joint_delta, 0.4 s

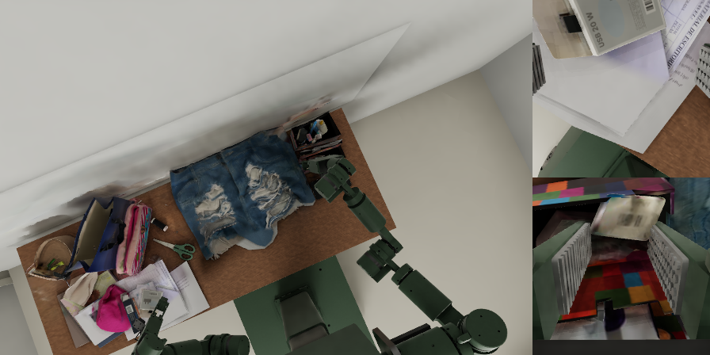R joints 150 -107 78 52 2 -99 32, 596 -266 52, 23 9 -97, 16 98 13, 37. L joints -113 -121 92 -140 49 140 -5, 334 424 136, 25 -1 -97, 61 -78 16, 85. Camera 484 -30 1458, 9 -4 -100, -40 -92 0

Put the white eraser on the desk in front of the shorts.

R524499503501508476498494
